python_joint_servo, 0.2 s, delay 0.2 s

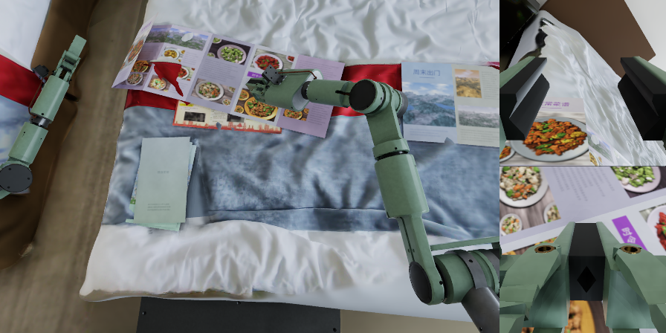R joints 148 -94 -80 -36 39 57 -56, 719 -13 35, 43 63 -64, 82 -57 0, 0. L joints 63 63 -48 -70 -93 -30 -5, 756 408 123, 96 -26 5, -21 -64 74, 47. Camera 302 -70 734, 27 7 -96, 7 -100 -6
right.servo_j([2.575, -1.639, -1.391, -0.632, 0.683, 1.001, -0.971])
right.gripper.move(0.000)
left.servo_j([1.101, 1.100, -0.846, -1.214, -1.616, -0.517, -0.090])
left.gripper.move(0.047)

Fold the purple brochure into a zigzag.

left.servo_j([1.134, 1.169, -0.917, -1.133, -1.342, -0.519, -0.504])
left.gripper.move(0.048)
